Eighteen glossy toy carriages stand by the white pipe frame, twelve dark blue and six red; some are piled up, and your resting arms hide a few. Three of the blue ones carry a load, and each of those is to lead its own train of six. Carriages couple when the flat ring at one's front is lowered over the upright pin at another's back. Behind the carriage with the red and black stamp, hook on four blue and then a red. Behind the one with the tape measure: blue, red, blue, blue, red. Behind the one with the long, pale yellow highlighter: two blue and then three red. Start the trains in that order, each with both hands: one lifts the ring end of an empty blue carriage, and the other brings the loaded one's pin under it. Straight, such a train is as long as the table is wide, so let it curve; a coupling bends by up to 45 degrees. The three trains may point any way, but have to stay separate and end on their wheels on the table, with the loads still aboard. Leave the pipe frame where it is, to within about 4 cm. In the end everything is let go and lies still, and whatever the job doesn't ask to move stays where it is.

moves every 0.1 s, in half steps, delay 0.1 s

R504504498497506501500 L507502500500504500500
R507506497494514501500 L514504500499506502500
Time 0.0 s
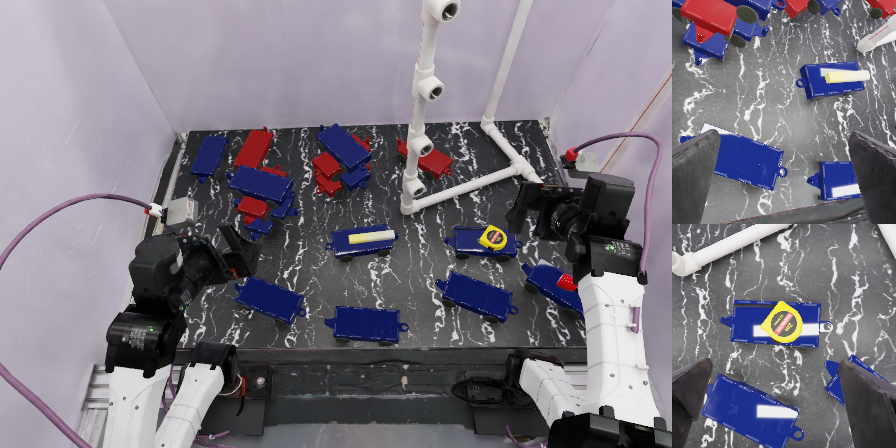C557 R585671363498555583599510495091 L442664345525541588592462491092

R517516492488532504500 L539510499500516504500
R524524489483548508500 L560514498500524507500
R534534484476572515500 L589524502501534510500
R547540478471590519500 L604524512503538514500
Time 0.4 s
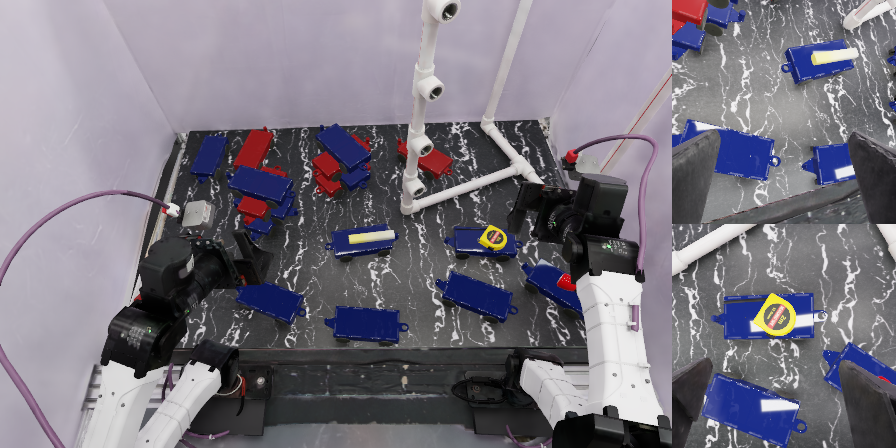C557 R587674362507560579598510483091 L450667342537543583591465478092

R557542475471606527500 L630528519506544516500
R562532473475614527500 L648528521509550515500
R563526472482618531500 L667526522515560514500
R560526470486618534500 L678522519520566510500
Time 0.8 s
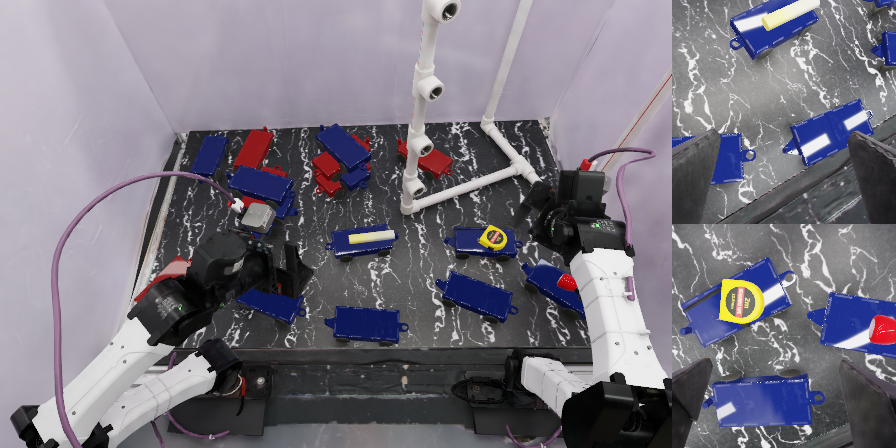C557 R593683359530576558580513441091 L470675341554551567584473453092

R558530469492620535500 L690518515523574508500
R559532467495620537500 L703516507526582505500
R554534468501618539500 L708510498528588501500
R553532470506618539500 L712492499530590493500
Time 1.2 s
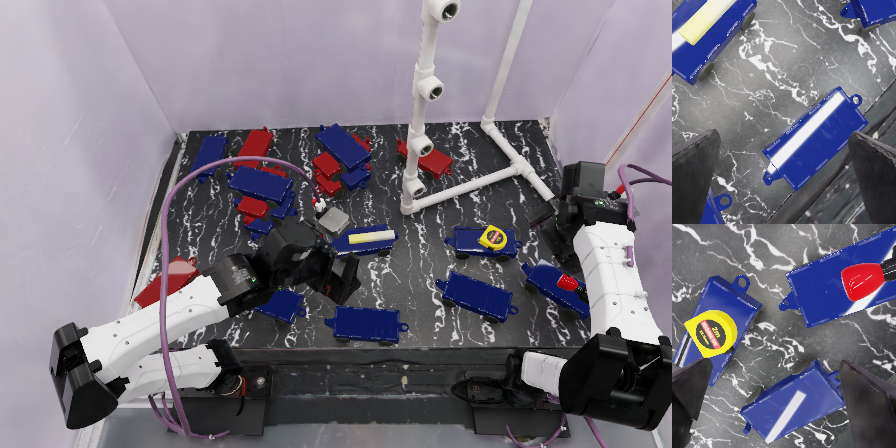C557 R601691355540586531535517408091 L494688342565560546567484427092

R548530474514614537500 L715476498532592487500
R540530478518610538500 L716466496535594482500
R531530482523598534500 L714474493535594482500
R524538482522588533500 L706488487531592484500
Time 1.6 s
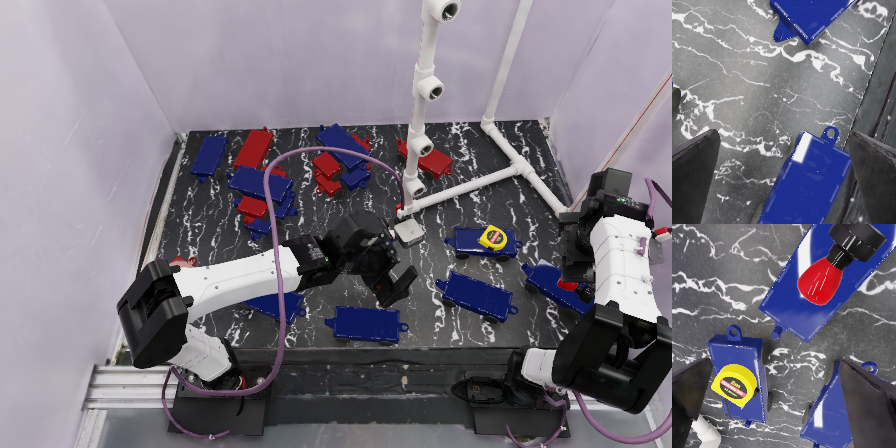C557 R611695350538592514479523405091 L523694342576561520532491406092

R515546484518574528500 L693496484530590486500
R514544493518564524500 L684498480528588487500
R510544499512546518500 L654500478525580487500
R506546502507532514500 L626504474520570491500
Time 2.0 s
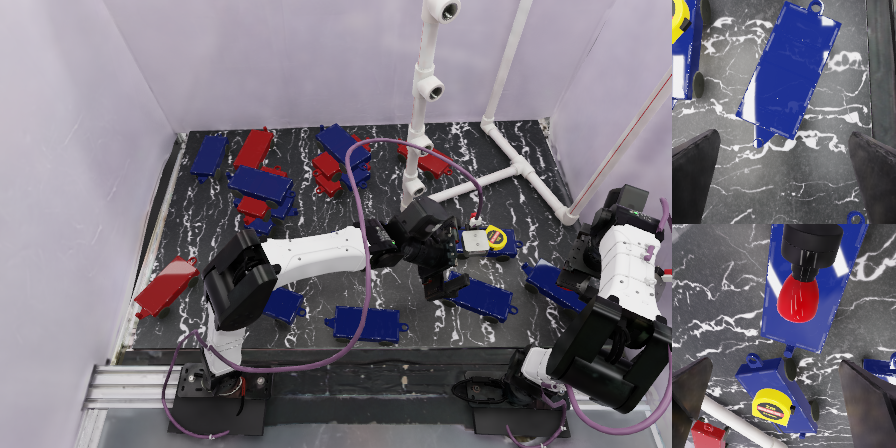C557 R614702347531595509445525420091 L553698344581558497494503400092

R501540503500520512500 L589510469515558495500
R498534503496512509500 L569510471511550498500
R498520503497508508500 L546516473507540497500
R497512501498506506500 L535520475504532498500
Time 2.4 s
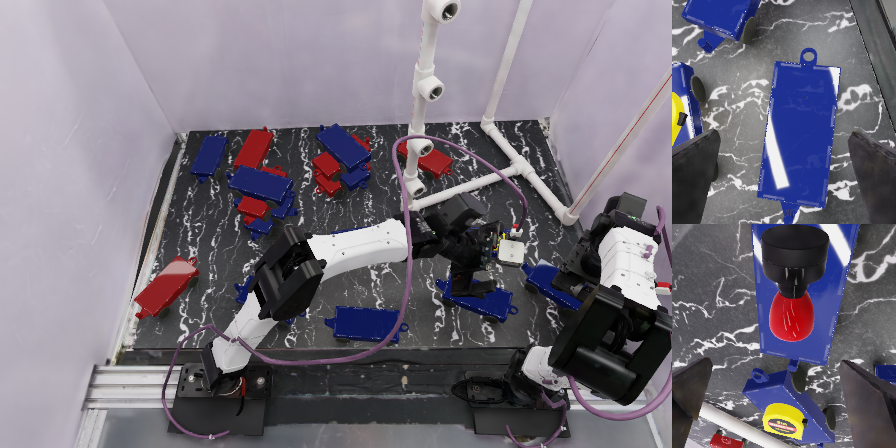C557 R615707347527596507437523426091 L569702343580558482470511405092

R497508498500504504500 L517536478499522502500
R495506497498504503500 L511544479497516505500
R496506495498504503500 L509538479495512504500
R496506495498504503500 L507526481494512501500
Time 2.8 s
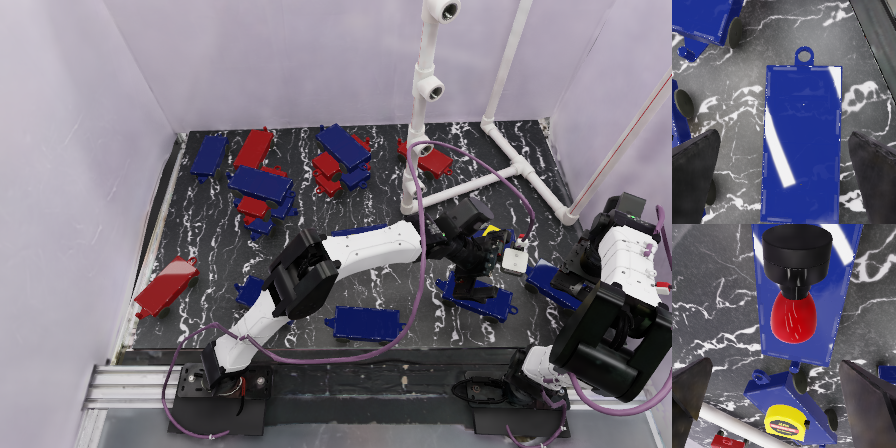C557 R615707347527596507437523426091 L571709342576560476463511408092

R496506495498504503500 L509506482496510500500
R496506495 L511492483498510496500
R496506495 L510486485498510496500
R496504495 L510486485499510494500
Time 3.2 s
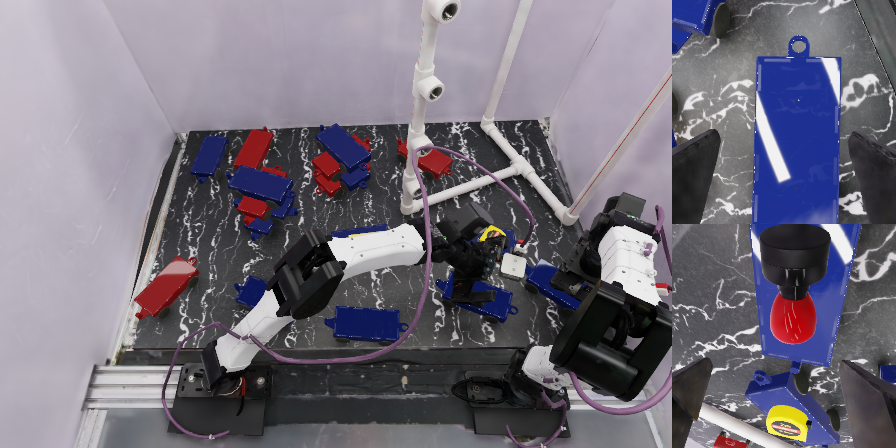C557 R615708347526596507435523427091 L570713342574562475462509408092

R496502495 L510486485496508495500
R498502496 L510488485496508495500
R498502496 L509488487498508496500
L508492488498506496500
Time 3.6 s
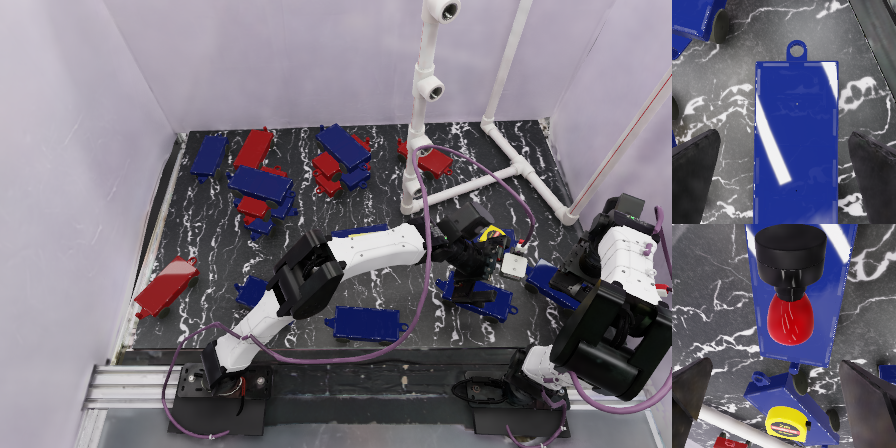C557 R615708347526596506435522427091 L571712341575561474460509409092

L503498492
L499502497
L499504502
L498504503
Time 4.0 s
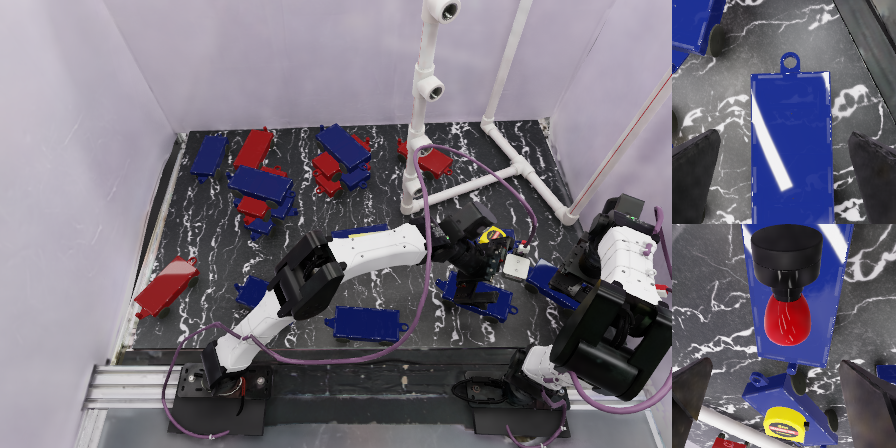C557 R615708347525597506435521427091 L572711340575560471458509410092

L498504503
L498502503
L498502503
L498502503
L498504503
L499502502
L499502502
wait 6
R502512501495498504500 L499514502500498504500
R502526501490498505500 L500524500
R502546501484498511500 L497540501497498508500
R501556503480498513500 L497552501495498511500
R502558504481498511500 L496560500495498511500
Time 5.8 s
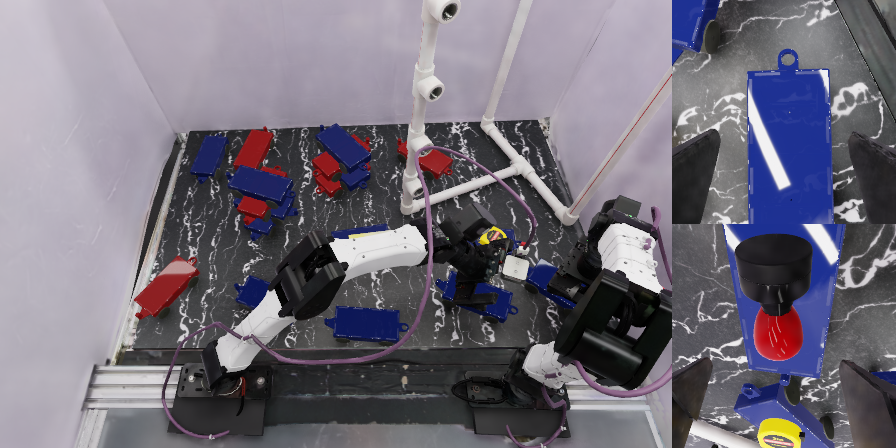C557 R614713346521598499434514426091 L572713339574561470458507410092

R503554507485498509500 L496560500495498511500
R507542512491498506500 L497546501497498508500
R509536513493498503500 L497536501498498506500
R509524513 L499524502
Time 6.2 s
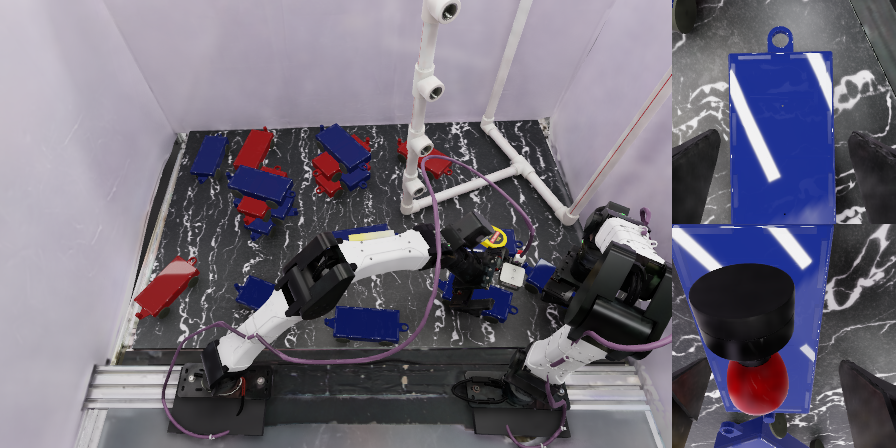C557 R614722345514598489433501426091 L571722339571564469458503410092

R506516513497498501500 L499520502500498504500
R507506512 L501514503
R507502512 L503510502
R507498512 L503506502
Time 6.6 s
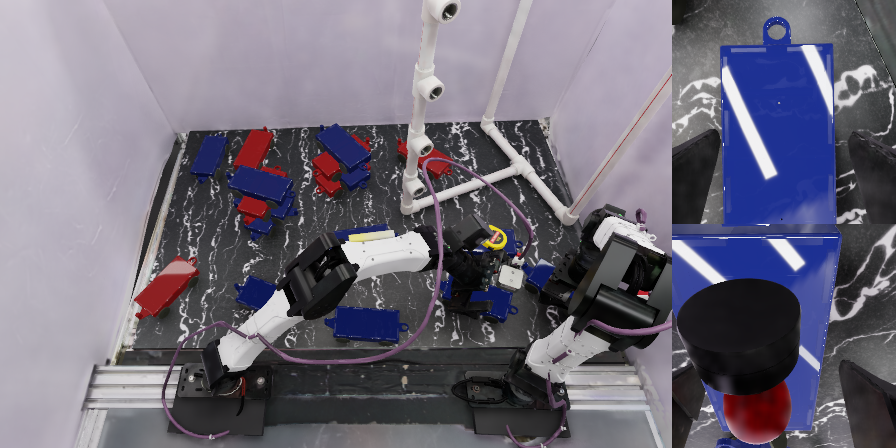C557 R614725345512598486433498426091 L570724339569565468457501409092

R509496513 L503502502
R509496513 L505498503
R509496513 L505498503
R509494513 L505498503
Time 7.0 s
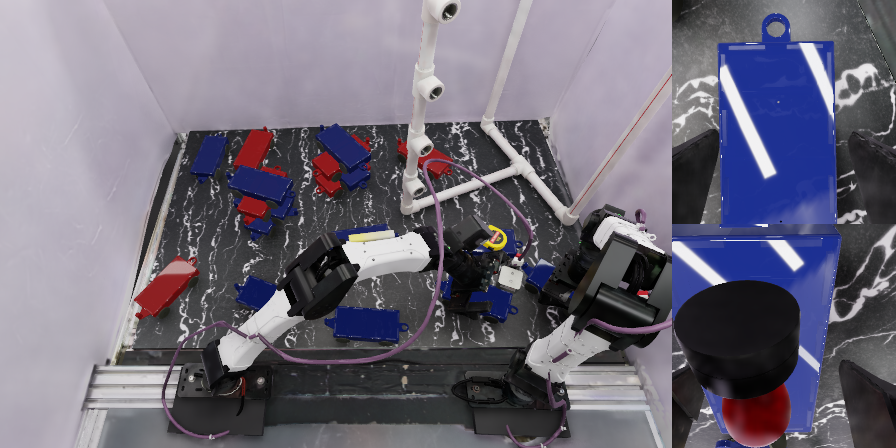C557 R614726345512598486433497426091 L570725339569565468458501409092

R509494513 L503496502
R507492512 L503494502
R505494508 L504490500
R503498502 L504490500
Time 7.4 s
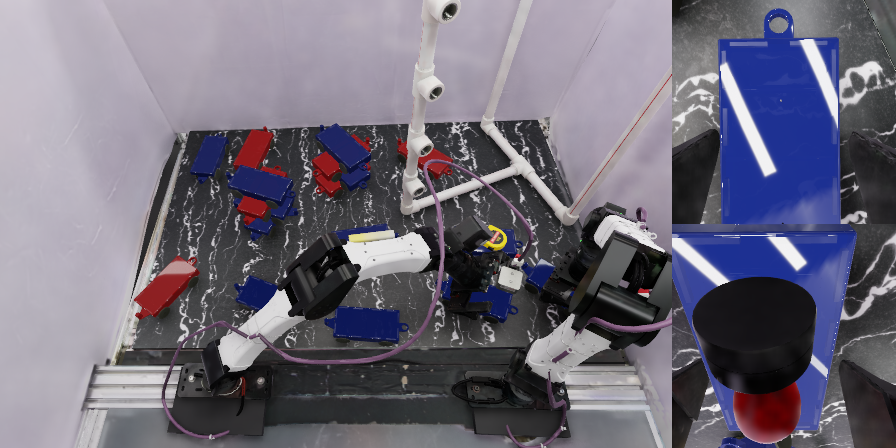C557 R614725346513598487433499426091 L570726339569565469458501409092

L503494499
hold
L496504495
L496504495
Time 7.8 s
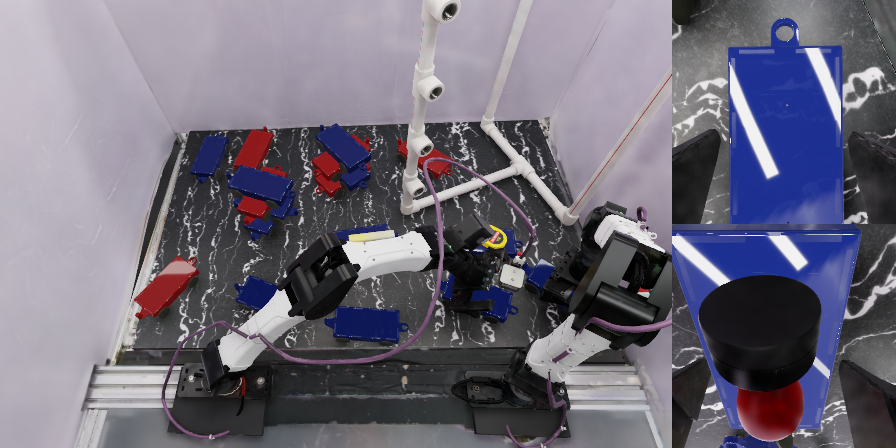C557 R615725346513598487433499425091 L571724339570565470458502409092

L497504498
L497504498
L497504498
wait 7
R500500500500500500487
R500500500500500500487
R500500500500500500490
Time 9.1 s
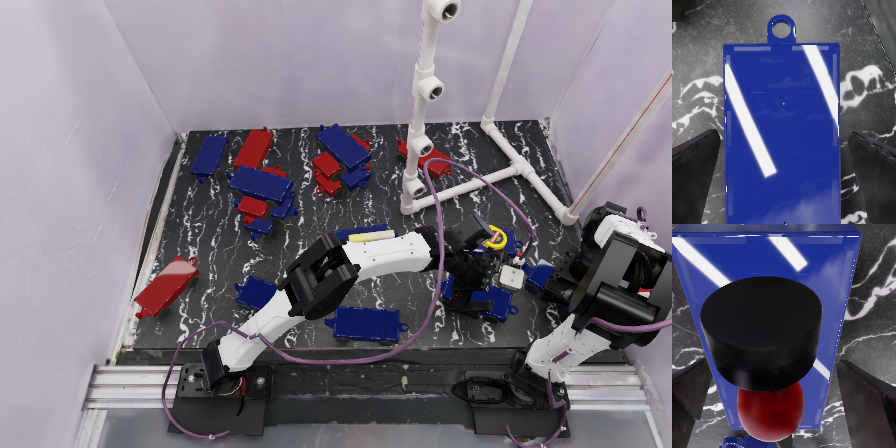C557 R615725346513598487434499425084 L571725339569565469458501409092

hold
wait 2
R500500500500500500493
R500500500500500500493
R500500500500500500495
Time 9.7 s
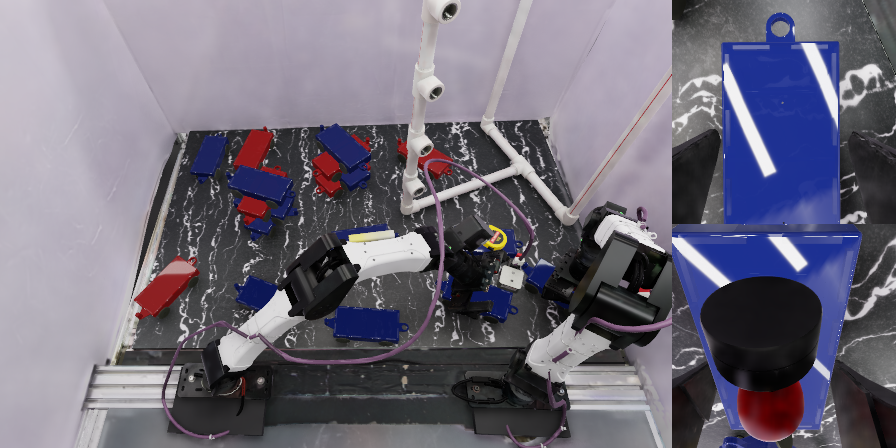C557 R615725346513598487434499425075 L571725339569565469458501409092

hold
hold
hold
R498500499500500500485 L502498501501500498466
R498500499500500500485 L502498501501500498466
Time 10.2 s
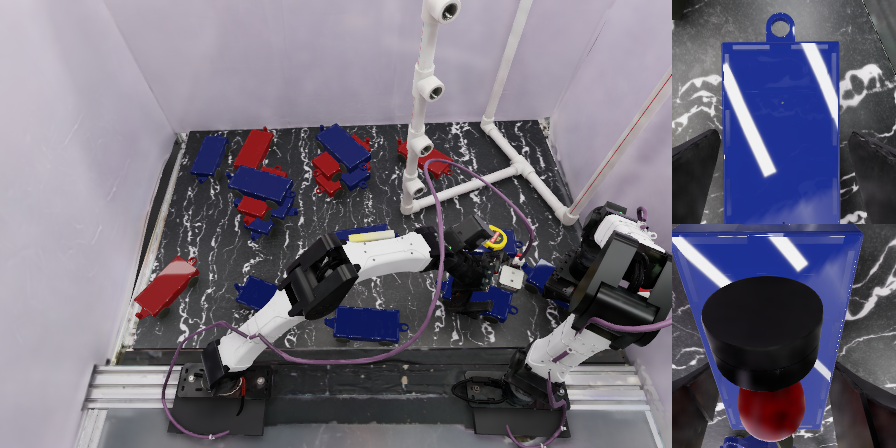C557 R615725346513598487434499425072 L571725339569565469458501409088

R498500499500500500488 L502496501501500498475
R498500499500500500488 L502496501501500498489
R498500499500500500488 L502496501501500498489
L502496501501500498489
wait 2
R498494499
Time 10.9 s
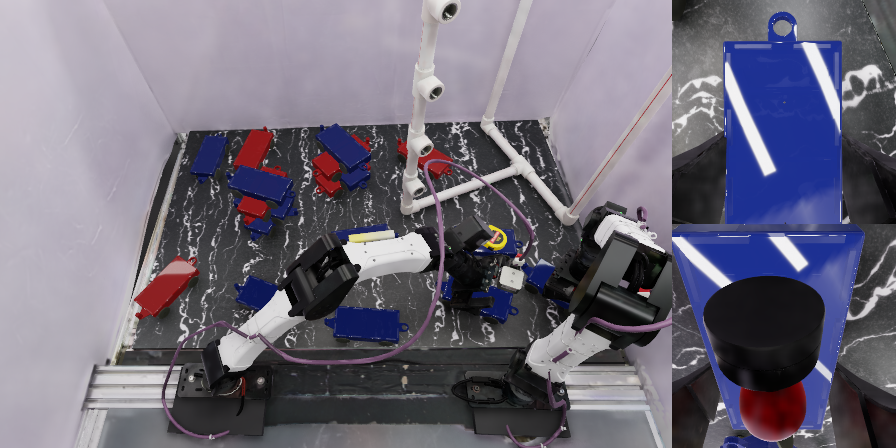C557 R615725346513598487434499425071 L571725339569565469458501409071

R498490499 L499496502
R498474499
R499458502
R499438502503496499490
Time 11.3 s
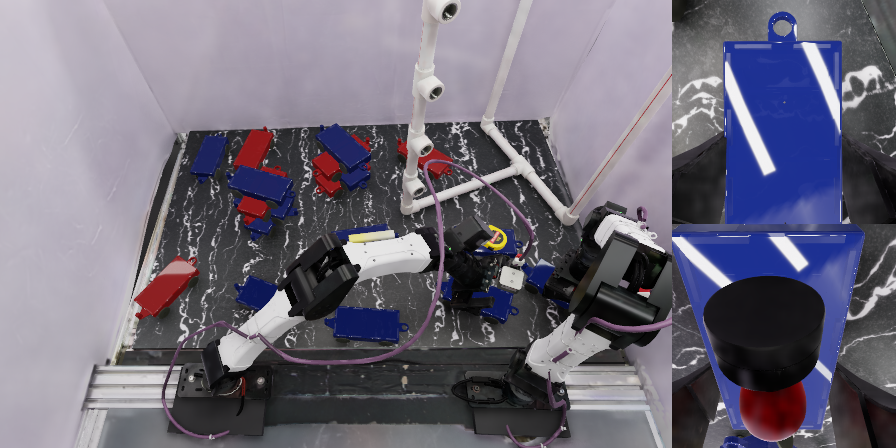C557 R615725346513598487434499425071 L571725339570565469458502409071

R499424502503494499490
R496418500503484499490
R491418496500478500490
R485428493497468501490
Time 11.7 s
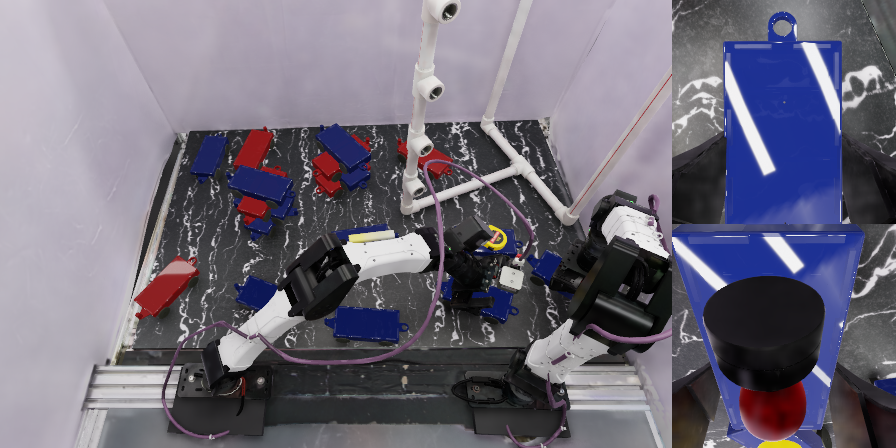C557 R616716348515598489436501423071 L571725339570565469458502409071

R481436493496460502490
R481442493496450502490
R482446495497444501490
R482450498499438502490
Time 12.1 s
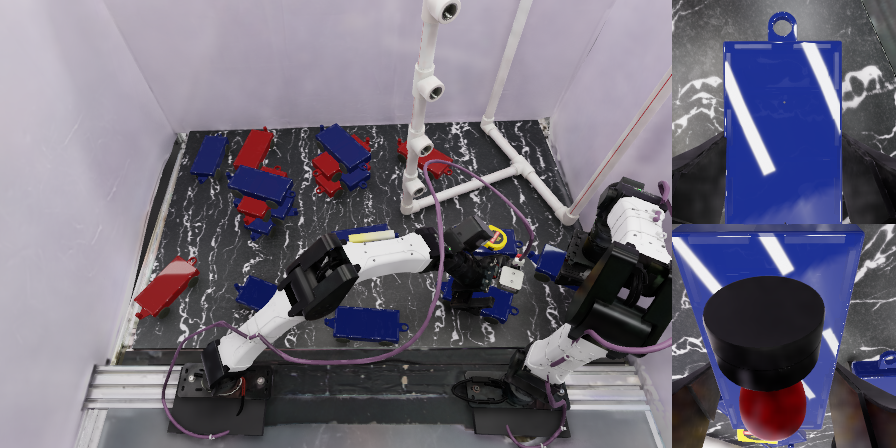C557 R615708349516598491450500413071 L571725339570565469458502409071

R483454501500434500490
R486458503500430500490
R490460505501430498490
R496464509503430499490 L502486501499500497490
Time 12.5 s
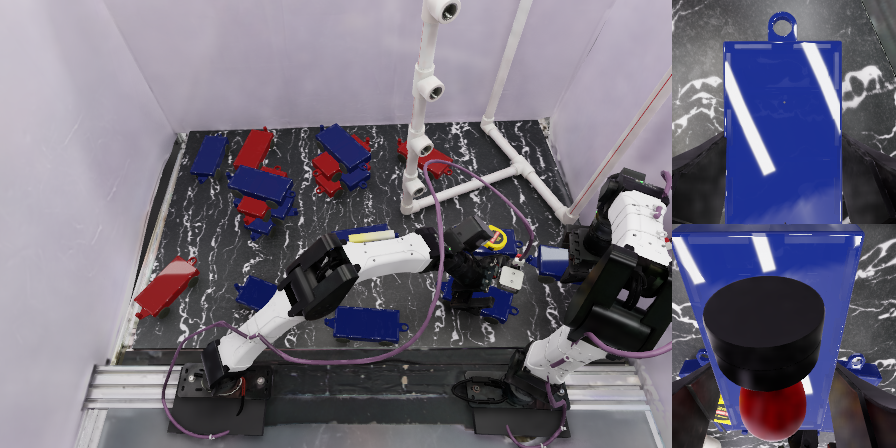C557 R613704349518598494478498403071 L571725339570565469458502409071

R503468514503430499490 L502472501500500496490
R511476519504430500490 L506444502504500491490
R519484526503428502490 L509416501505502484490
R522502528505430503490 L514398504507500481490
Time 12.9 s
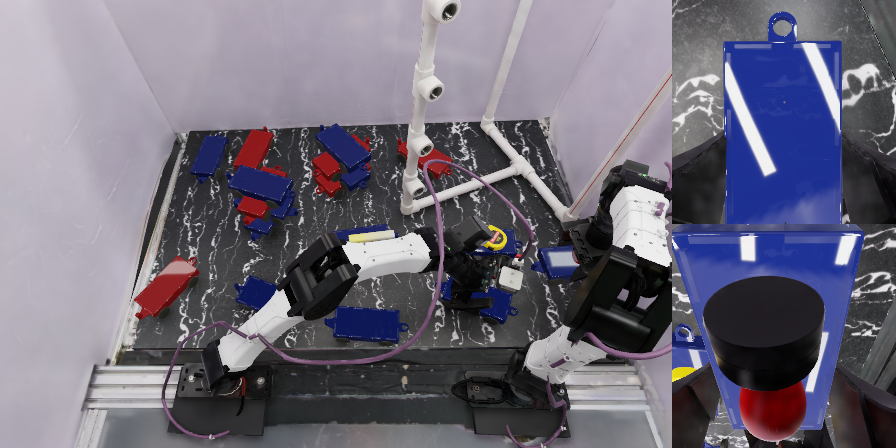C557 R614701350520598498509496401071 L570725339569565469458501409071

R528518530505434503490 L517386506509500479490
R532534528508436503490 L522400500506492483490
R541546529510440499490 L525420495501484487490
R546564525511446498490 L540442485498464489490
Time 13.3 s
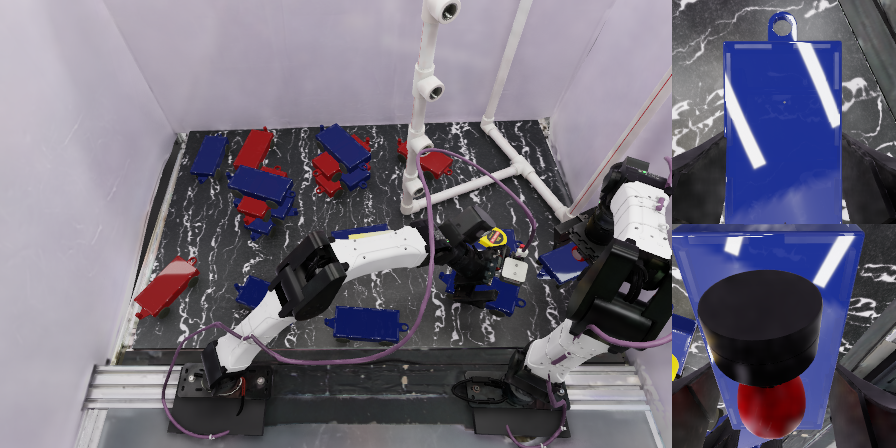C557 R614702351516599500537494407071 L571713339573562472460507409071

R500500500500500500490 L500500500500500500490
R500500500500500500490 L500500500500500500490
R494472501501516498490 L498496511
R496468502504516498490 L502492511
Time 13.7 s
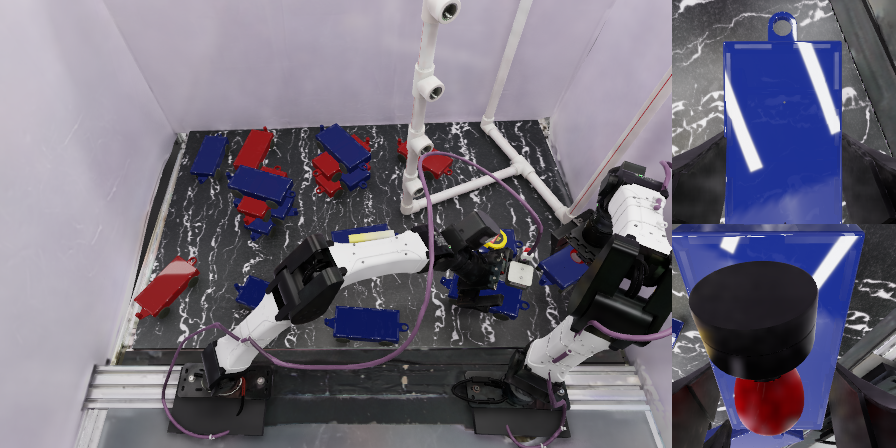C557 R614705350514599500546493411071 L571712337573563475463506407071

R498472506504512498490 L507490507
R501480506505508496490 L509490504
R501482506505506496490 L509490504499502494490
R500484507507506497490 L509490504499502494490
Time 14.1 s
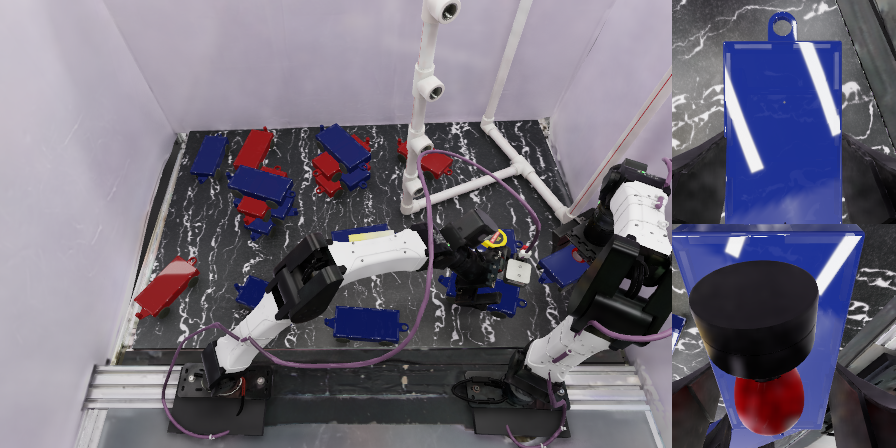C557 R614703350514599498543492410071 L570713337573564475464505407071

R500484507507506497490 L509488504499502494490
R500488504507504497490 L510488499499498494490
R500492504507502497490 L509488497500494493490
R497504501507500497490 L508486488498482489490
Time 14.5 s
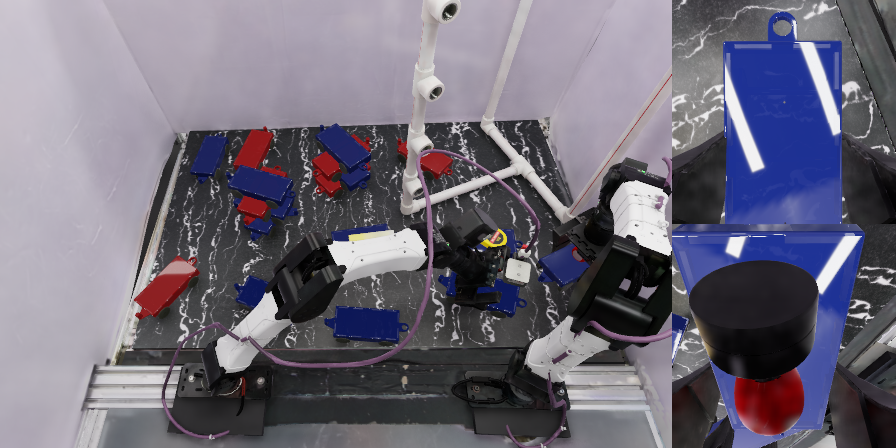C557 R614703350515599499541493409071 L570713338573563475464505407071

R493518496507498497490 L506484480494470487490
R489538491508494498490 L503474473494454484490
R484554485508492498490 L515450469496444476490
R482564484508490498490 L524440470501442469490
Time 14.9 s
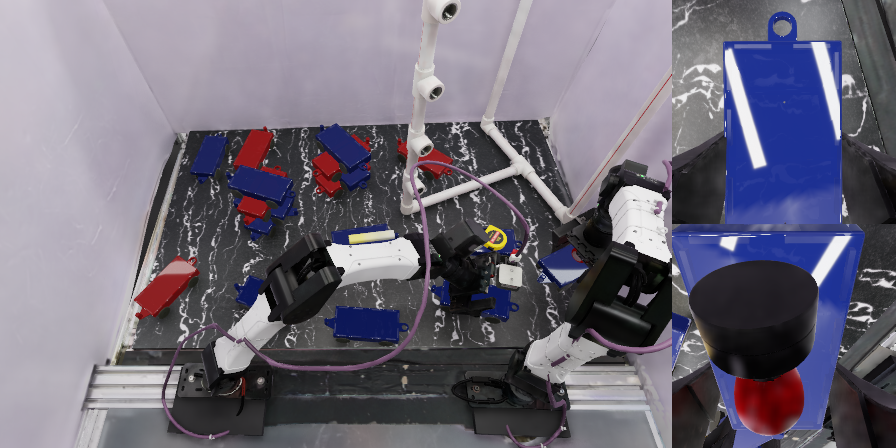C557 R613704349517599501540495409071 L567717335575564481475501403071

R483568489511488498490 L528442475500440467490
R486566496514488497490 L528460494501450472490
R488564497514488497490 L522482510500458478490
R492560505513488499490 L517504518501468487490
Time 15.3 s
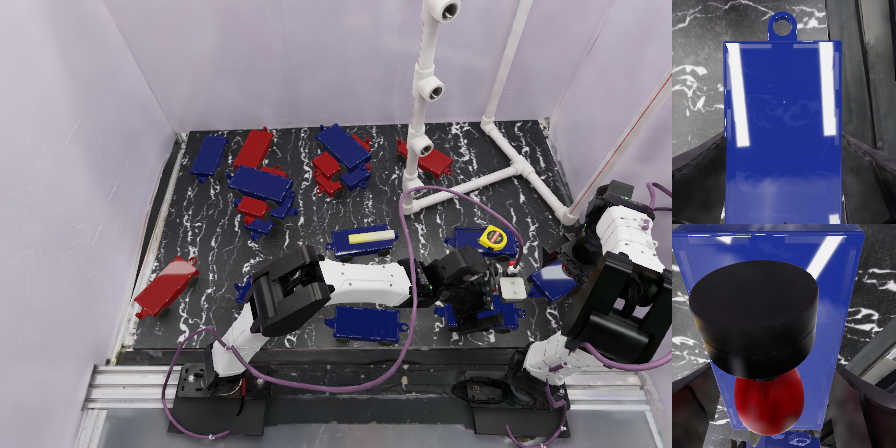C557 R611712345518598504542496409071 L568714328582557496494502400071

R493556507512488500490 L511520516500476493490
R495550511509490501490 L509524513499482497490
R495546511508490503490 L507530507500488500490
R495540508505492503490 L506532506500490500490
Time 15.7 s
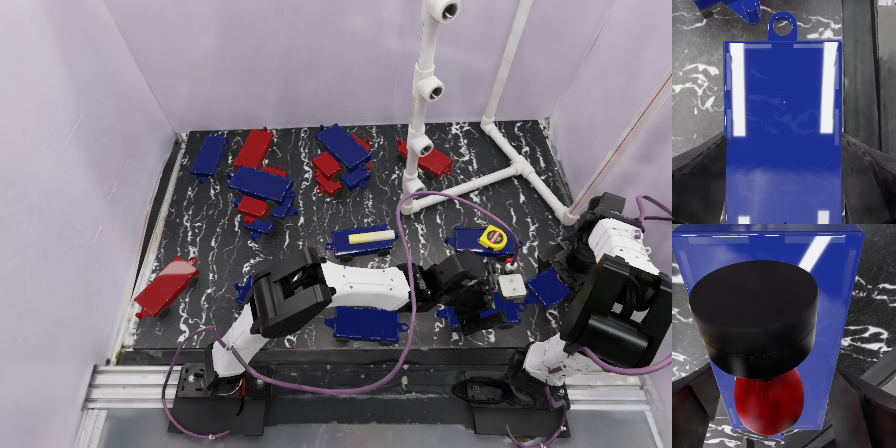C557 R610718345520598507543498410071 L569714329583555502502502400071

R491538506504492505490 L504532505500490500490
R482534498501492506490 L505528503500490500490
R475532491500492507490 L505524503500490500490
R466530486498492506490 L505526503500492500490
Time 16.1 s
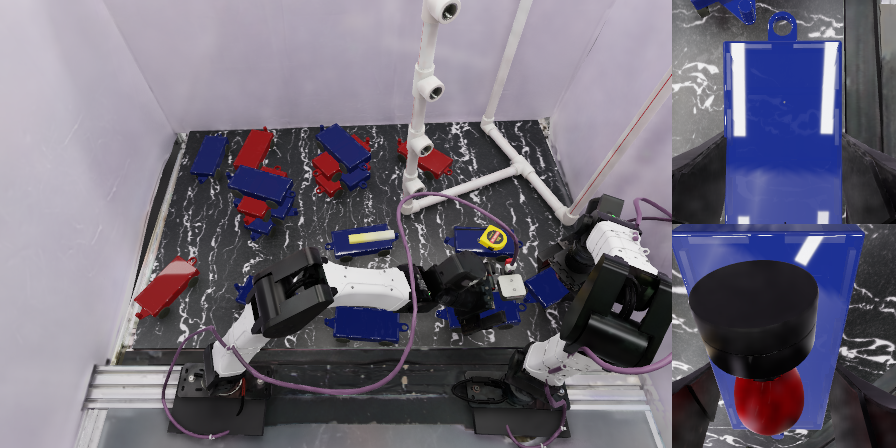C557 R611720346521597509543499410071 L569715329583555503502502400071

R461526482498492506490 L505526503500492500490
R460522484501494506490 L503524502500492500490
R463518483504498505490 L501518498
R469516485 L501506498
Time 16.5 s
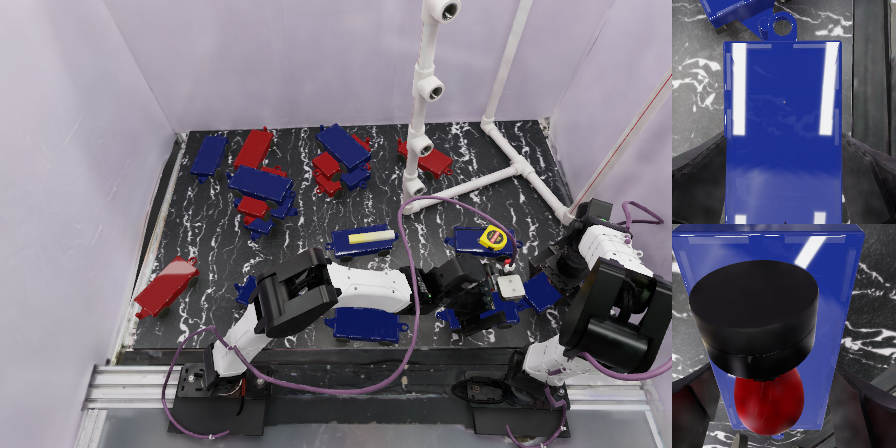C557 R607721344520598509546498411071 L570718330583556505505502400071

R474518488 L503494499
R481516493 L503492502
R484518492 L501494503
R488518492 L499496502
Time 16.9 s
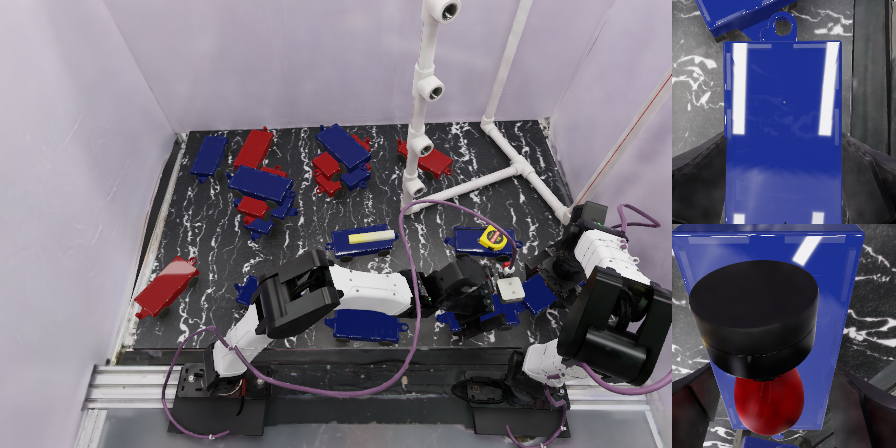C557 R605721343520598510546499411071 L570719330583555506506502400071

R488518492 L499496502
R488518492 L499496502
R488518492 L499496502
R489516495 L499496502
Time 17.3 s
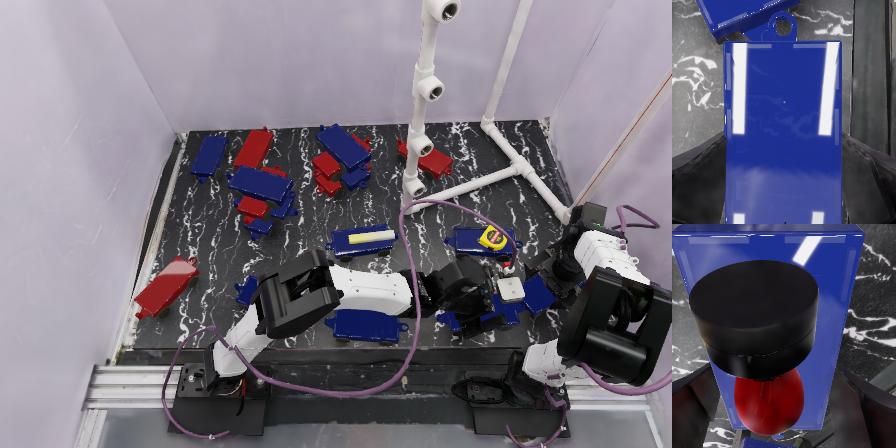C557 R604722342520598509546499411071 L570719330583555506506502400071

R493508500 L499496502
R497502505 L499496502
R498500506
hold
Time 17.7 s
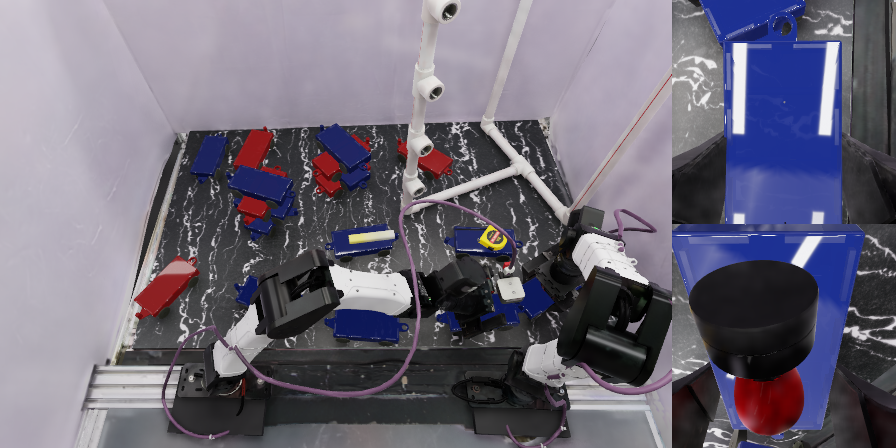C557 R603724342518598510546500411071 L570719330583555506506502400071

hold
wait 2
L496494514501500506490
L491492525502500511490
L492488523502500511490
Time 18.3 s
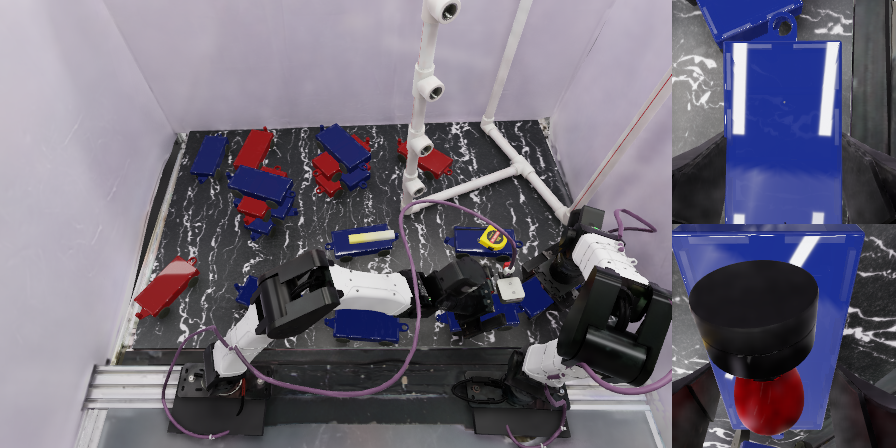C557 R603723342518598510546501411071 L569719329582556506506501400071

L499482521503502507490
L501484513
L501488506
L505488503
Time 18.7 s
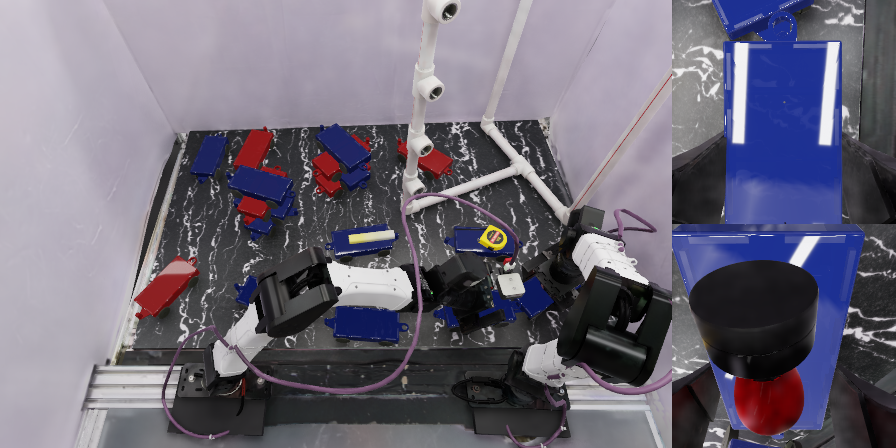C557 R603723342518598510546501411071 L568719332580560506507502400071

L507486504
L507484504
L507484504
L503490502
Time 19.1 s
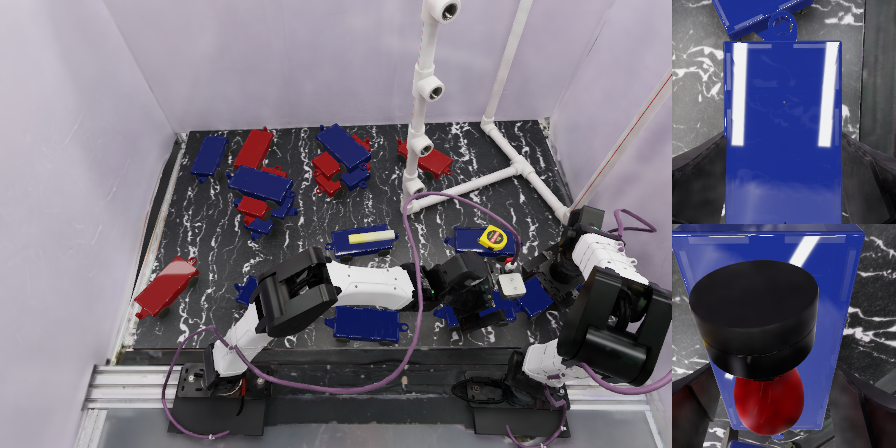C557 R603723342518598510546501411071 L569718332580560506506503400071

L502496501
hold
hold
hold
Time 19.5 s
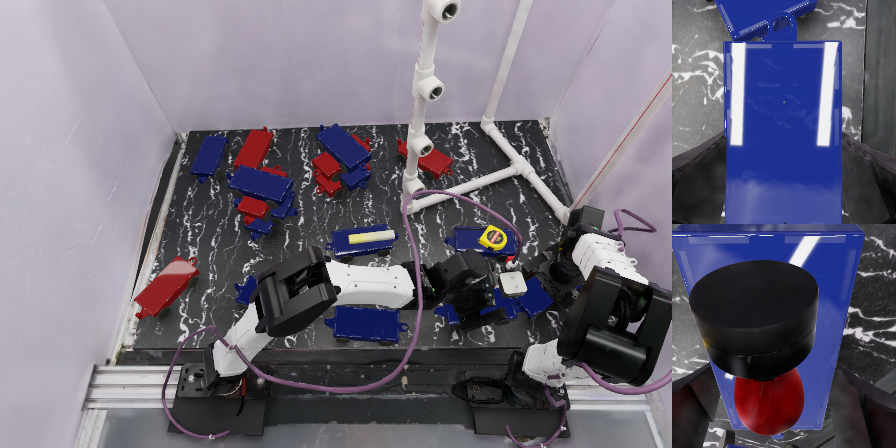C557 R603723342518598510546501411071 L569717332580560507506503400071

hold
hold
hold
hold
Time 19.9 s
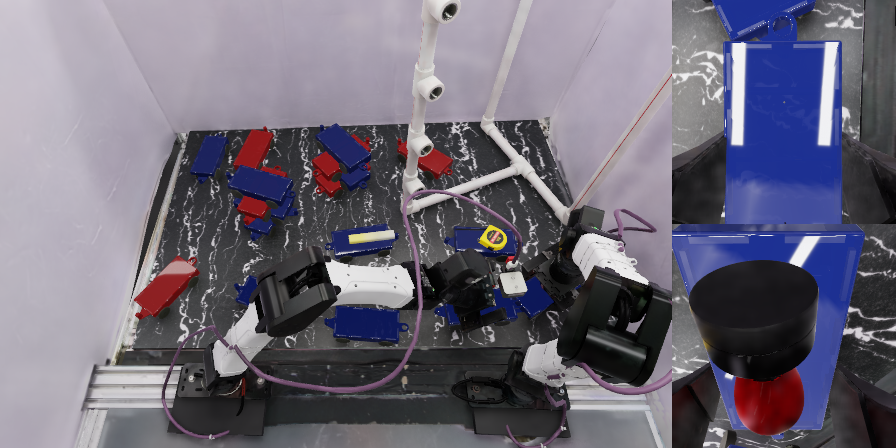C557 R603724342518598510546501411071 L569717332580559506505503400071

hold
L497508501
L497518501501500503490
L496528500500500504490
L493538500498500506490
L494544498497500508490
L493552500499500509490
L494550498499500509490
L493546500499500509490
L496536500498500506490
L496530500
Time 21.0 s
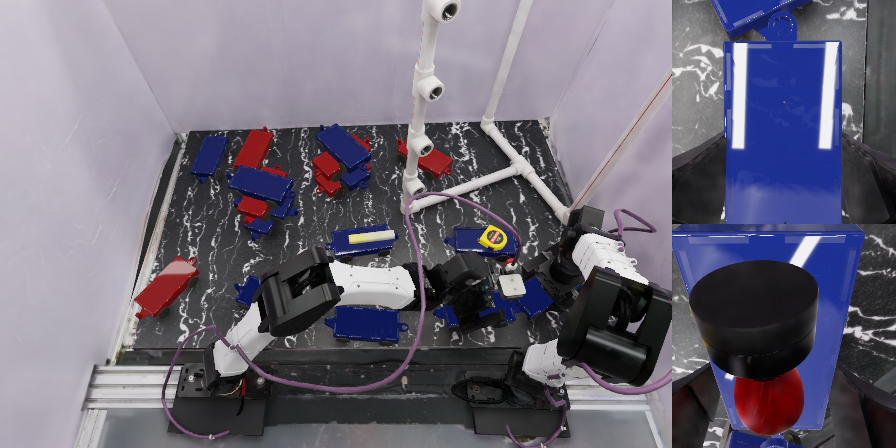C557 R603724342518598510546501411071 L569720332579561505505502400071

L496530500
L496530500
L496528500
L497520501
L497510501
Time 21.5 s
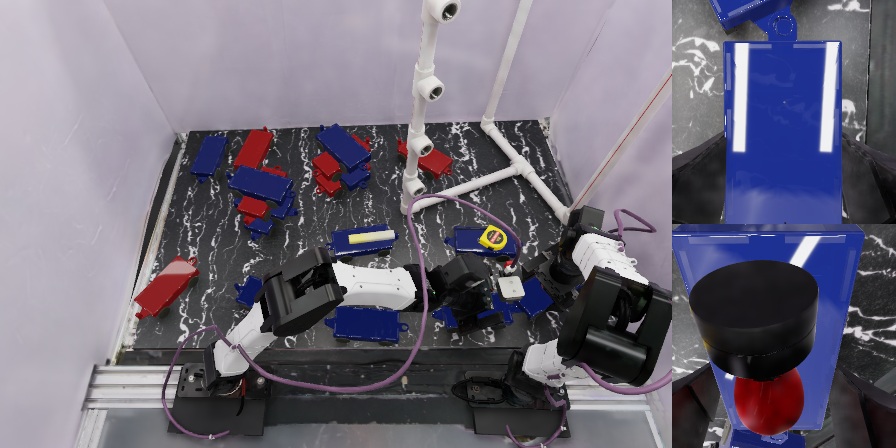C557 R603724342518598510546501411071 L568723332578563505505502400071

hold
hold
hold
hold
R500500500498500499522 L500498500501500498523
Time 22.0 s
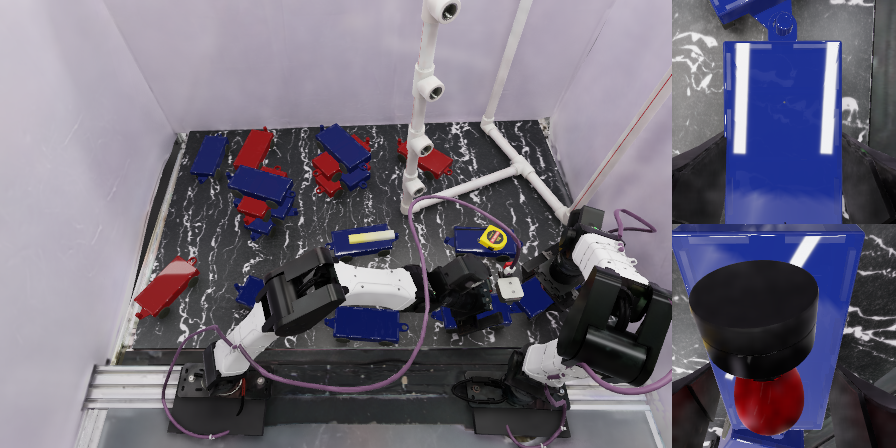C557 R603724342518598510546501411071 L568724332577563505505502400071

R500500500498500499522 L500498500500500500523
R500500500498500499519 L498500499500500500519
L494504498
L494504498
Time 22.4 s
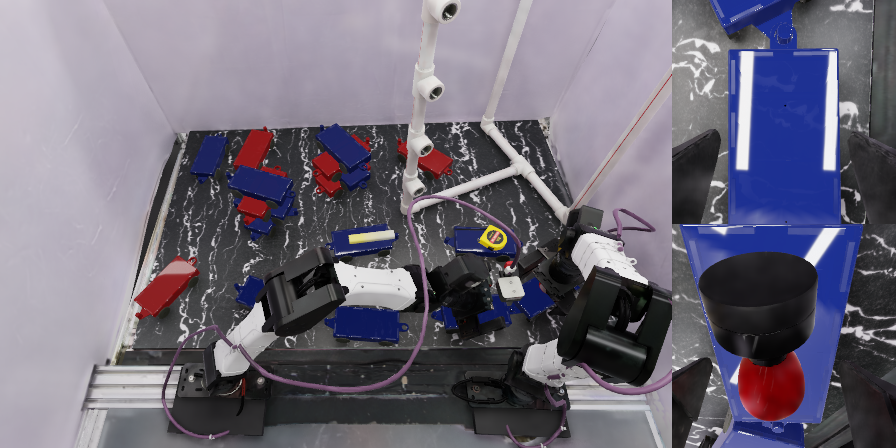C557 R603724342518598510546501411091 L569723332578562505505502400092

L494504498
L494504498
L494504498
L496504500
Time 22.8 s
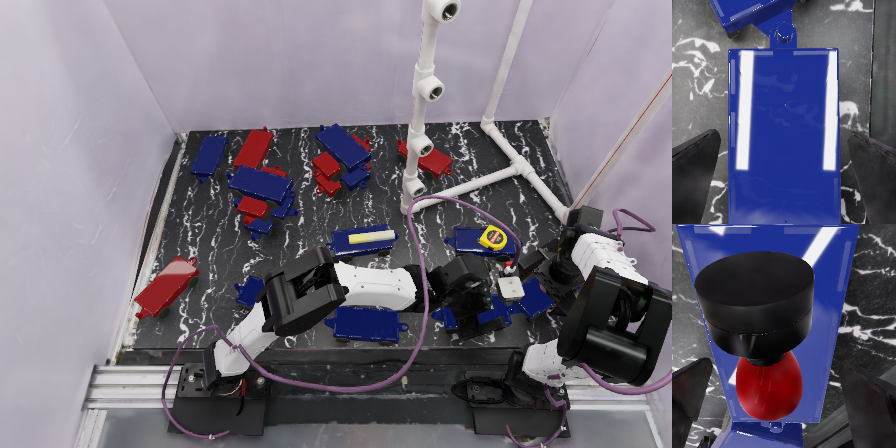C557 R603724342518598509546500411091 L568724332578562505505502400092

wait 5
R502488504506500499500 L498486499501500498500
R502480504509500497500 L500472500502500497500
R503460509520500491500 L504442500504500491500
R506440513528500487500 L506412502505500484500
R506424513526500488500 L506392502505500482500
